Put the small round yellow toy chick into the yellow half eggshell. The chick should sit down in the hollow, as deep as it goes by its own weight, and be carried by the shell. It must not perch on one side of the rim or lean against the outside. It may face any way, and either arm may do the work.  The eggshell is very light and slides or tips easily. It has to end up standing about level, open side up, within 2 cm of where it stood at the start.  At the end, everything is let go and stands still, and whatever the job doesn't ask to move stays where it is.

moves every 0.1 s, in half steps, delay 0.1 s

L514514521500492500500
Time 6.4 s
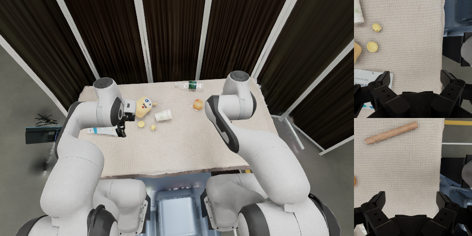C559 R558712370503600500506499400085e563628252 L434715362502600497503497400085e437629245

L528530543500484500500
L549554573500480502500
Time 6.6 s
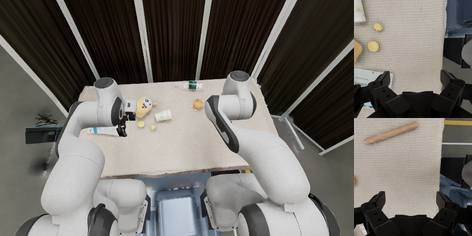C559 R558712370503600500506499400085e563628252 L435717364502600497507497400085e437628248

L558564586500476502500
L562572588502474500476
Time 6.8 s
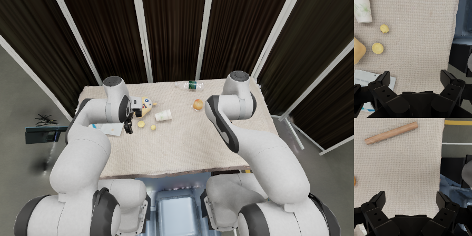C559 R558712370503600500506499400085e563628252 L441723372501600497516497401085e438624258

L558576586502472500476
L553586579502470500480
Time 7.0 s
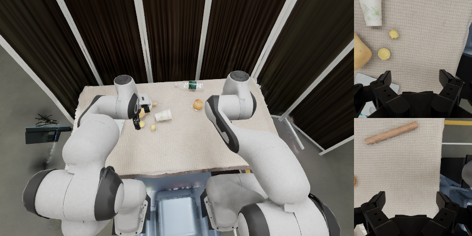C559 R558712370503600500506499400085e563628252 L447731381501600498526498403076e439621272

L551592577502470502490
L540600566502472502500
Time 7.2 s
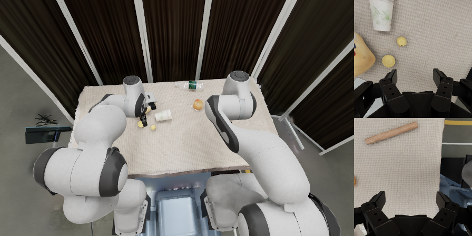C559 R558712370503600500506499400085e563628252 L453740389501600499537498407061e440621285

L533604557502472502500
L520596538500474502500
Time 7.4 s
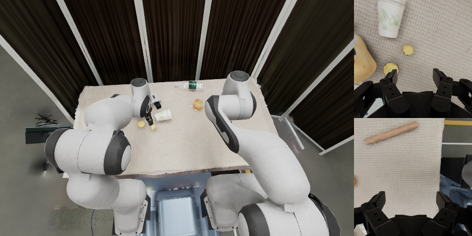C559 R558712370503600500506499400085e563628252 L457751395501600499547499412061e440622299

L512584525502478502500
L505554513502486502500
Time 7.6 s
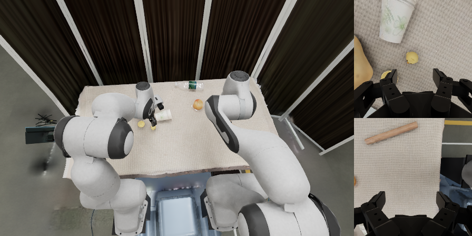C559 R558712370503600500506499400085e563628252 L459761398501600499555499416061e440625309

L504536504502492500500
L500514502
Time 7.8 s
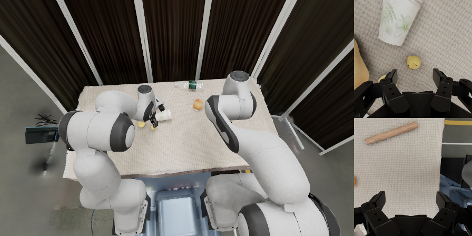C559 R558712370503600500506499400085e563628252 L460767399500600500558500419061e440627314

L500504502
hold
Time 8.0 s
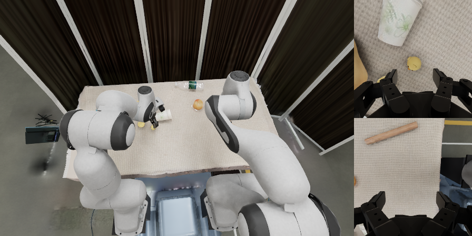C559 R558712370503600500506499400085e563628252 L460768399500600500559500419061e440628315

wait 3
L500520502
L502536502
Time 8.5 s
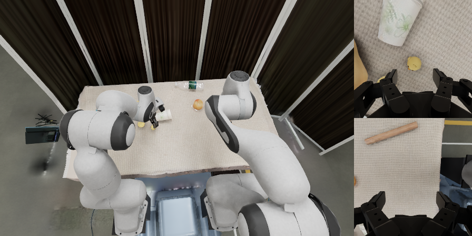C559 R558712370503600500506499400085e563628252 L460768399500600500559500419061e440628315

L502542502
L502532502
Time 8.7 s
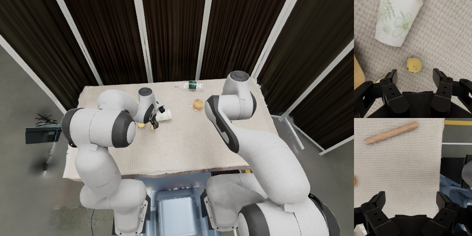C559 R558712370503600500506499400085e563628252 L460772399500600500559500419061e440629318

L500518502
L500518502
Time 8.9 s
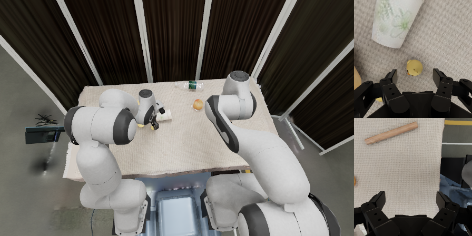C559 R558712370503600500506499400085e563628252 L460775399500600500559500419061e440630320

L502518502
L502518502
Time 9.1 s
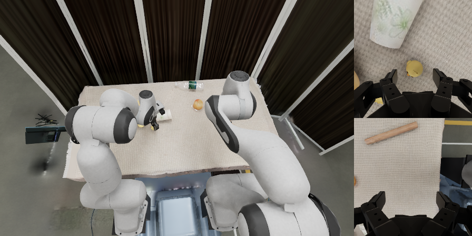C559 R558712370503600500506499400085e563628252 L460777399500600500559500419061e440631322

L502516502
L500512502
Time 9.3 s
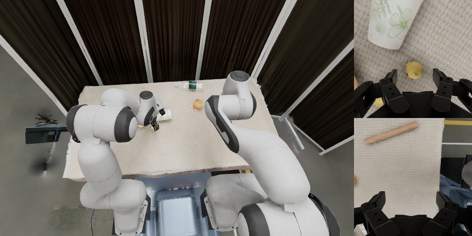C559 R558712370503600500506499400085e563628252 L460778399500600500559500419061e440632323

L500510502500500500460
L500508502500500500460
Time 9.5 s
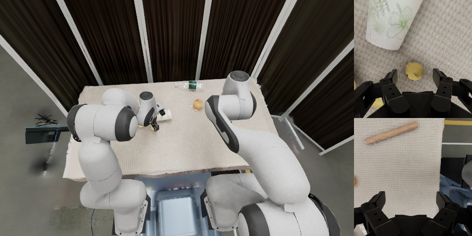C559 R558712370503600500506499400085e563628252 L460779399500600500559500419059e440632324

L500506502500500500460
L500504502500500500460
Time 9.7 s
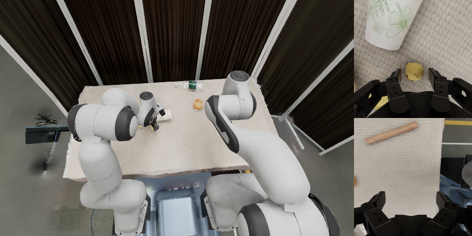C559 R558712370503600500506499400085e563628252 L460780399500600500559500419042e440632324

L500502502500500500463
L502502500500500500473
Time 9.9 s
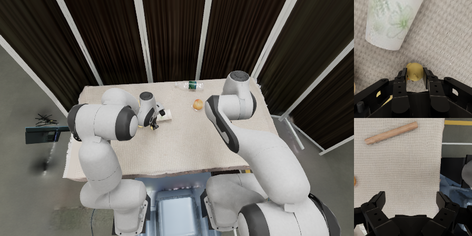C559 R558712370503600500506499400085e563628252 L460780400500600500559500419025e440633324

L502502500500500500476
L500502500500500500476
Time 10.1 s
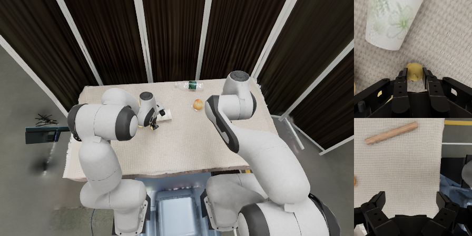C559 R558712370503600500506499400085e563628252 L460780400500600500559500419024e440632324

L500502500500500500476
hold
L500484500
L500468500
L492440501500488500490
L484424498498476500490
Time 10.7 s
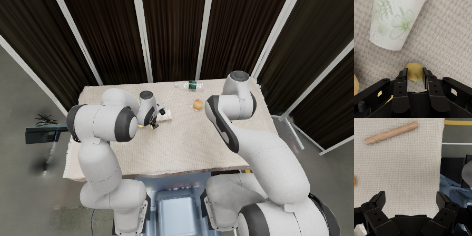C559 R558712370503600500506499400085e563628252 L460776400500600501561500421021e440631321

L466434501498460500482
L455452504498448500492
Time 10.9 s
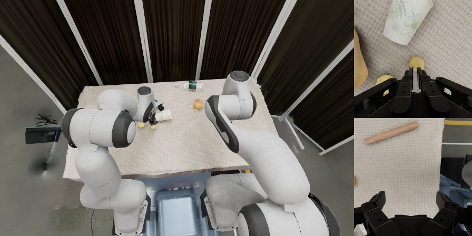C559 R558712370503600500506499400085e563628252 L458768401500600500570500428005e440628316

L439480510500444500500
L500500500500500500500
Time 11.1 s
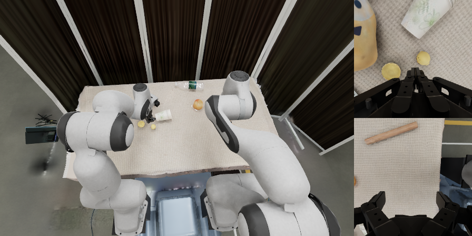C559 R558712370503600500506499400085e563628252 L452765402500600500583500445001e439627313

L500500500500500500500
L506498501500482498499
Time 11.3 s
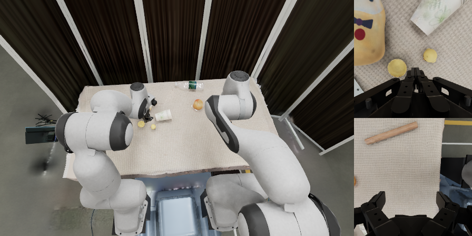C559 R558712370503600500506499400085e563628252 L452765402500600500584500445001e438627313

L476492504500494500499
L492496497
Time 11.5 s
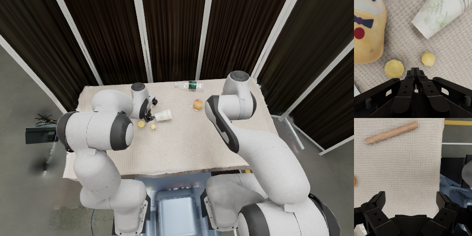C559 R558712370503600500506499400085e563628252 L451765403500600500587500450001e439627314

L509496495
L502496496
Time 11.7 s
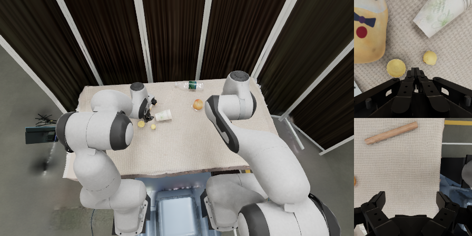C559 R558712370503600500506499400085e563628252 L451765403500600500586500449001e438627314

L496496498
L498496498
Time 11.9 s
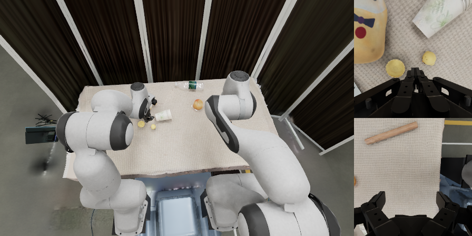C559 R558712370503600500506499400085e563628252 L451765402500600500586500449001e439627313

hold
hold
